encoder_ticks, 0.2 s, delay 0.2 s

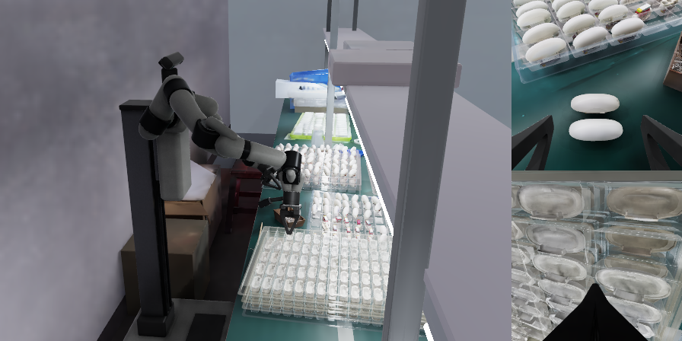R joints -55 43 -57 -71 -58 -62 -67, 454 -307 115, -2 -35 -94, 7 93 -35, 0. L joints 20 76 -11 -134 47 11 6, 409 194 84, 75 -39 -54, -47 -88 -1, 73. Camera 496 -1753 859, -10 93 -34, 99 11 0
1426,2533,1399,1238,1384,1337,1282,0,2277,2909,1924,520,2586,2174,2119,73

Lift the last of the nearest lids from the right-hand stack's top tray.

1430,2532,1398,1238,1378,1343,1287,0,2276,2907,1927,520,2592,2179,2122,74
